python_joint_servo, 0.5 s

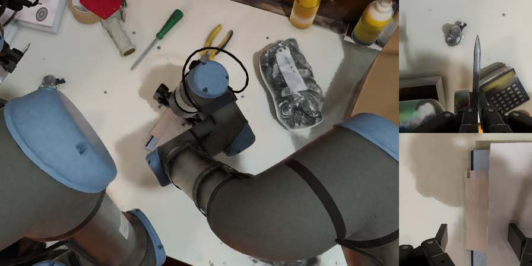R joints -37 -134 -100 -17 98 65, 494 244 72, 7 33 -94, -19 -92 -34, 70. L joints -36 -96 -111 -63 90 59, 393 580 278, 0 0 -100, -10 -100 0, 4. Camera 70 14 1135, 35 13 -93, 35 -94 0
right.servo_j([-0.646, -2.333, -1.754, -0.305, 1.718, 1.143])
right.gripper.move(0.070)
left.servo_j([-0.629, -1.672, -1.940, -1.102, 1.573, 1.027])
left.gripper.move(0.004)

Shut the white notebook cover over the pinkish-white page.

right.servo_j([-0.639, -2.400, -1.723, -0.268, 1.715, 1.149])
left.gripper.move(0.000)
